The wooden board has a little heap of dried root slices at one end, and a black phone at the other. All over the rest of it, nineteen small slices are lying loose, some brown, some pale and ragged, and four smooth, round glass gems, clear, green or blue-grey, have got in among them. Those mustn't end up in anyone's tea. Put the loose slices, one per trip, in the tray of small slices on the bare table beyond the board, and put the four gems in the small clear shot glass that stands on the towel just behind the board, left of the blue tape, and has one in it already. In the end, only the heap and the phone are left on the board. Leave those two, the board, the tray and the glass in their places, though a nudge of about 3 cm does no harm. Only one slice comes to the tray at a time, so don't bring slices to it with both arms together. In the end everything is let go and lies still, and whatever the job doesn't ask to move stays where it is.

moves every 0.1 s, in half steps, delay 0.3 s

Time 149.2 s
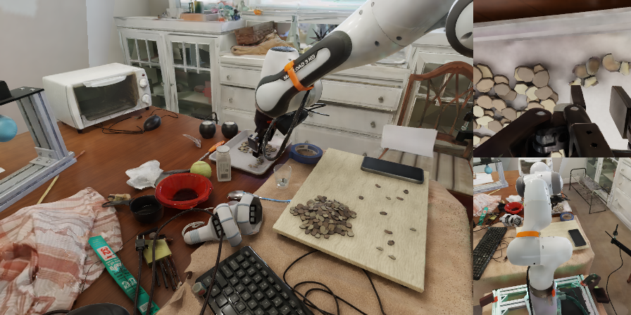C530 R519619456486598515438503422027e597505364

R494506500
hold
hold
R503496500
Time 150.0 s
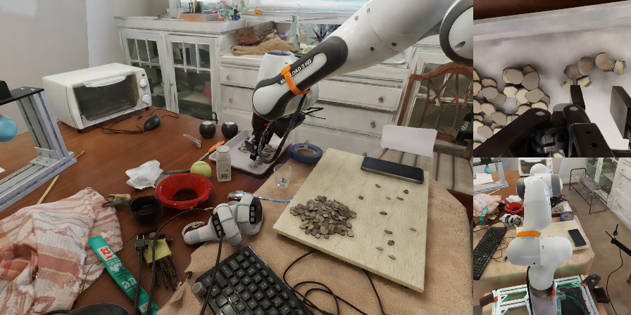C530 R517621456486598514436502423027e596507365

R504498499
R504498499
R504498499
R514472489499502499500
R523446478497504497500
R536424465496506496500
R544408454496508496500
R557412438494508494500
R566424427494508494500
R577446416496506493500
R585464412496506493500
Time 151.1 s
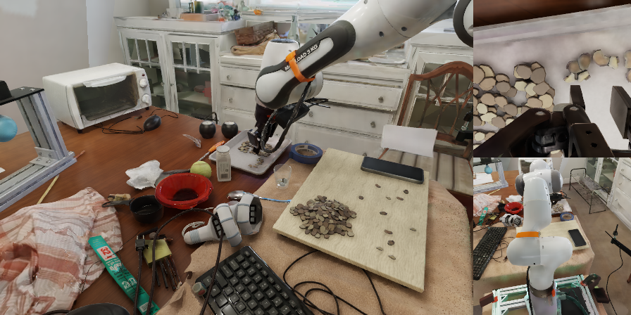C530 R520612454487598513434501425027e598500362

R587480409496506493500
R587488412499506493500
R586490416501506496500
R583490419503506497500
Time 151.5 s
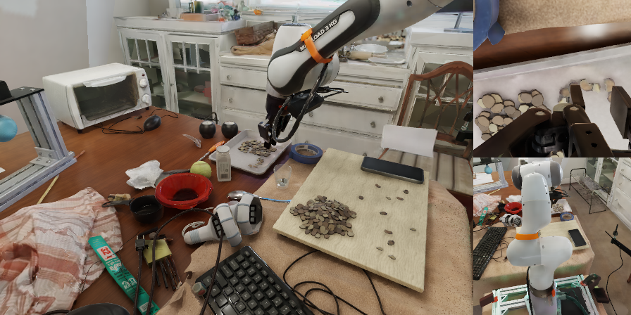C530 R528605445490599509432500427027e603488357

R582488420503506497500
R582486420503506497500
R580486422503506497500
R577486422504504499500
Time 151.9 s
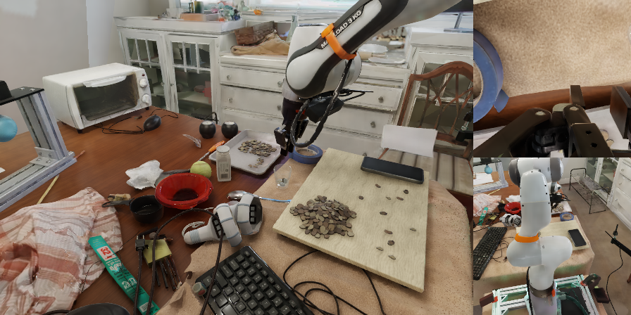C530 R540605433493600505429499429027e609479351

R576484423504504499500
R574484425504504499500
R574484425503506500500
R573484426503506500500
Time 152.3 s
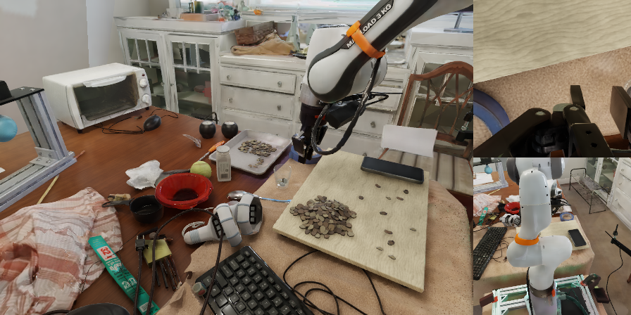C530 R552605423496600503427499432027e615472346

R572484427503506500500
R570484429503504500500
R569484427504504501500
R567484429504504501500
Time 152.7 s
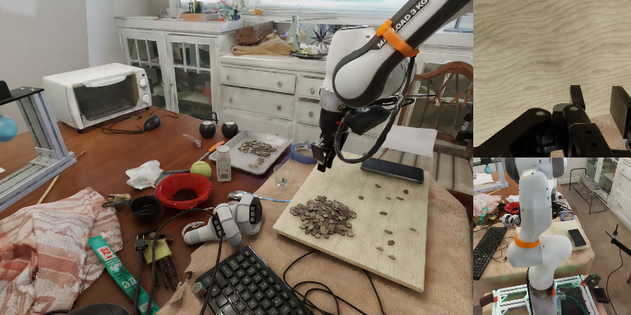C530 R563605412499600500424499435027e622466341

R562496434504504501500
R552506444506504503500
R537512458506504503500
R522520473507502504500
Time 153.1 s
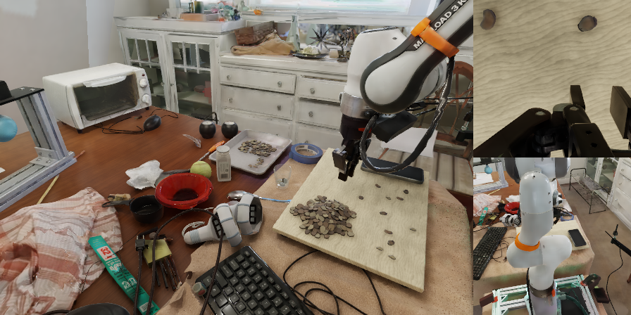C530 R574606401501600498422500437027e630462336

R509522486507500504500
R499520496508498503500
R494520500507498504500
R490520504507498504500
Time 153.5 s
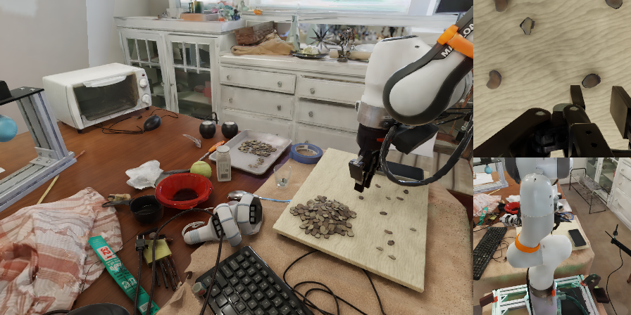C530 R581609394502600497421499439027e634460334

R490522507507498504500
R489518508507498504500
R486518508507498504500
R486518508506496503500
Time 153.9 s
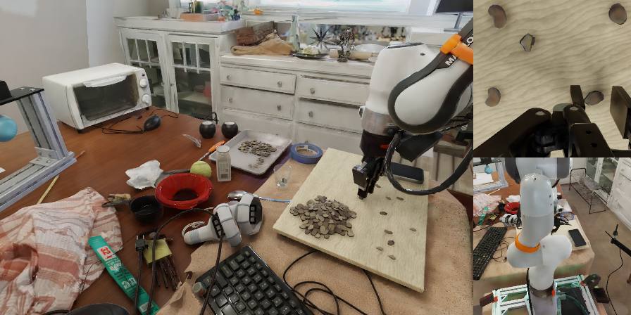C530 R583612392502600497421500439027e634461334

R486516508506496503500
R484512510507496504500
R481506510507494504500
R481504510506494506500
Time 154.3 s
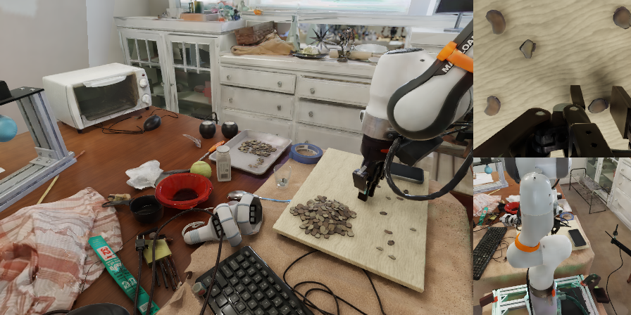C530 R584614392502600497420500440027e632461335

R483502508506494506500
R484500510506494506500
R487502507506496503500
R493502504
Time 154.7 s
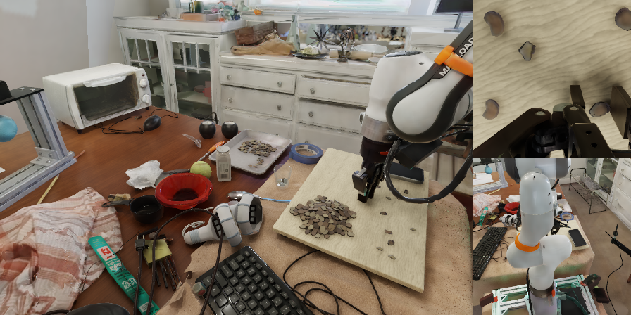C530 R583615392502600498420500440027e631462336

R496502501
hold
hold
hold
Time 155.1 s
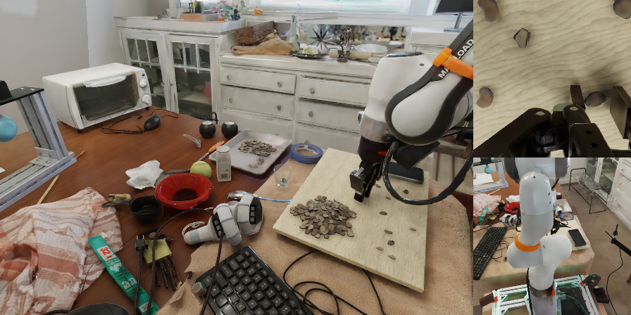C530 R582615393500600500421500439027e630462336

R501500501500500500473
R501500501500500500473
R503500500499500499476
R503502500499500499485
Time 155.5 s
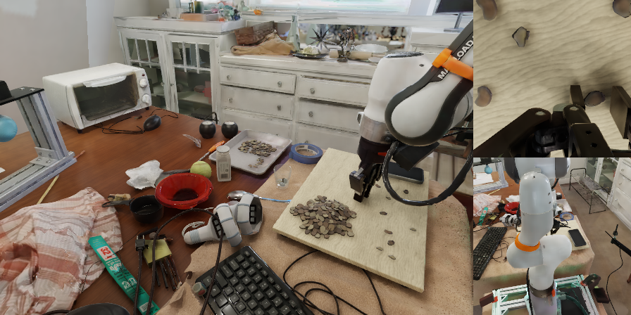C530 R581615393500600500421500438026e630462336

R503502500499500499487
R503502500499500499487
R503502500499500499487
hold
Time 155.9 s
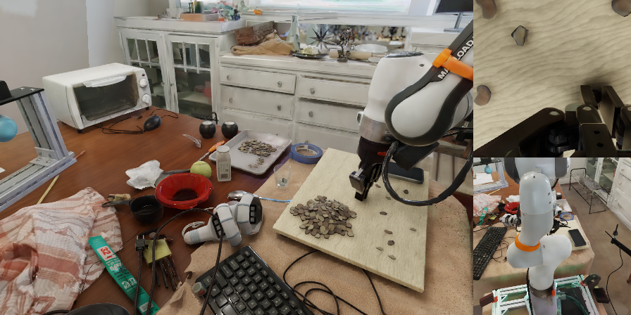C530 R581615393500600501421500438013e630462336

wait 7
R496474507500500500490
R486448514501498501490
R467432529
R450418540506498506490
R433424549507500507490
R424438554507500507490
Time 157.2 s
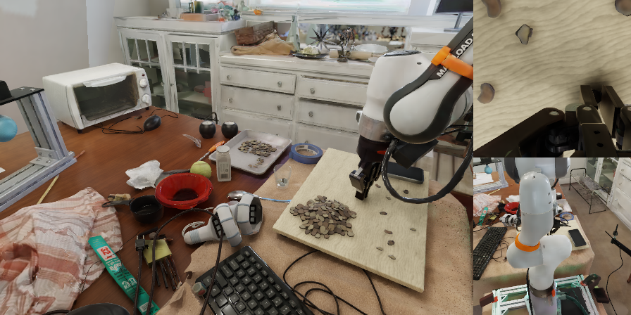C530 R581614394501600500422501437013e630462336

R420458556507500507490
R414476558506500506490
R410490560506500506490
R406496561506498506490
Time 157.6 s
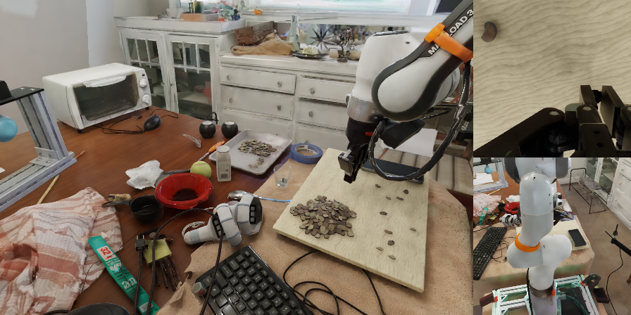C530 R574605402499600502423500436013e631462335

R404498562504498504490
R406498564503498506490
R404494565503498506490
R406494567504498507490
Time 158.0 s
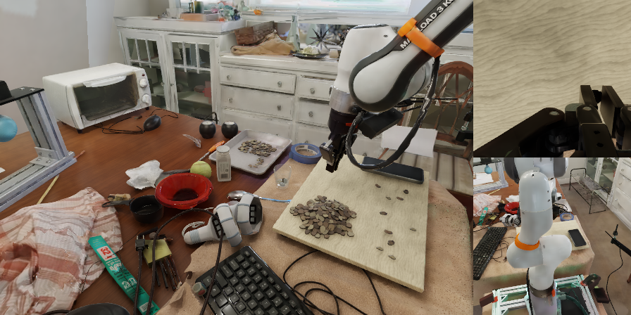C530 R564604410497600505423501436013e625464338

R407492568504496507490
R407492568504496507490
R407492568504498507490
R404492568504498507490
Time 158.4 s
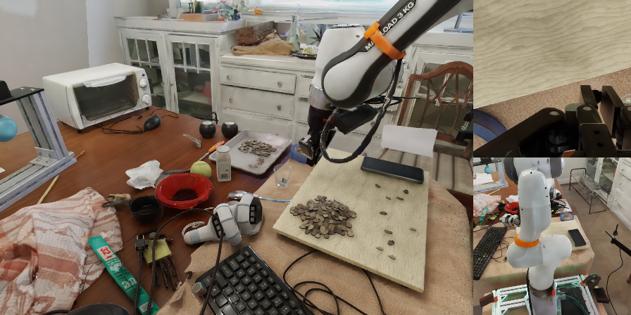C530 R552604419495600507424501435013e617470342

R404492568504498507490
R403492567504498507490
R404496568503498509490
R404500568503498509490
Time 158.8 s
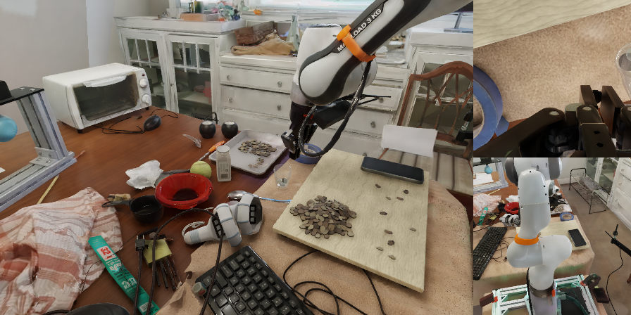C530 R541604428494599509425501434013e610476347

R406512567503498509490
R407522565503498509490
R414536558503496509490
R423542550504498507490
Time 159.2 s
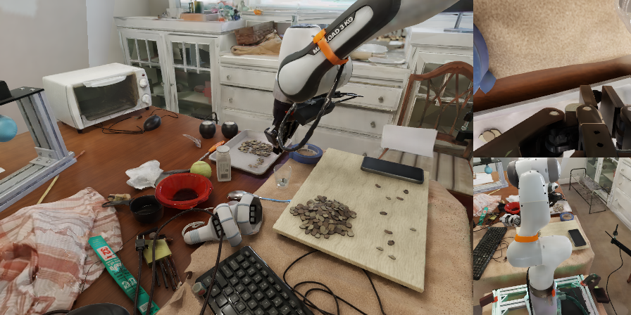C530 R531605437492599511426501433013e604484352

R436536540504498507490
R446530530501498507490
R453522523501500507490
R459514521501500507490
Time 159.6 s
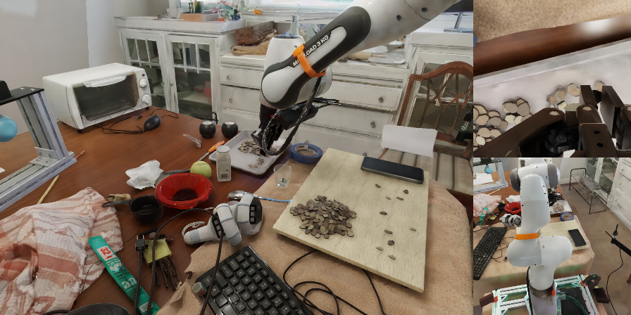C530 R522612445491599512427501432013e599494357

R463508517501500507490
R466504514501500507490
R467500509500502508490
R470498510498502507490
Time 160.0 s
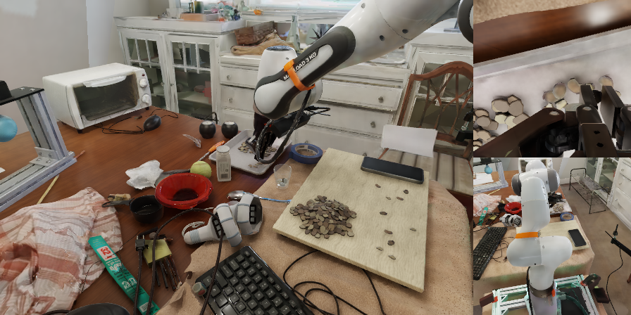C530 R519618448490599513427502431013e596501360

R472498508498502507490
R473496507500500506490
R474492505500500506490
R476490501500500506490
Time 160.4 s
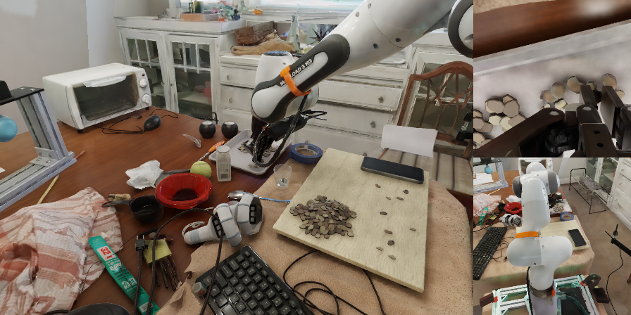C530 R517621449490599513427502431013e595504361

R477486503500502506514
R479484501500502506514
R480482500500502506514
R480482500500502506507
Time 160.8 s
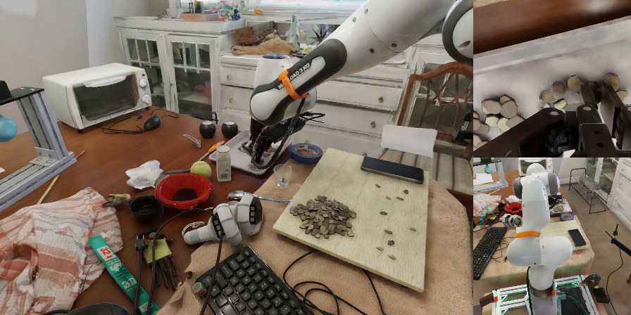C530 R516623450490599513427502431013e594506362

R480482500500502506500
R483484500
R490488498
R496492499
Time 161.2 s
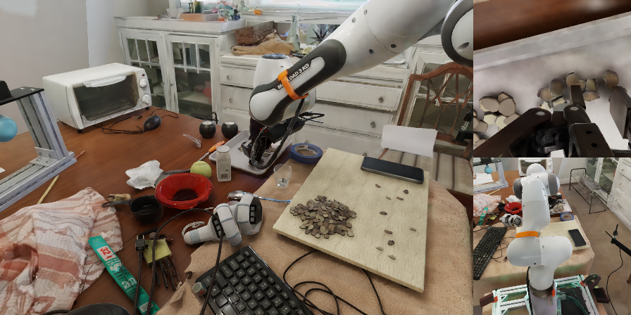C530 R515623450489599513427501431027e594507362

R501496499
R503498497
R503498497
R503498497
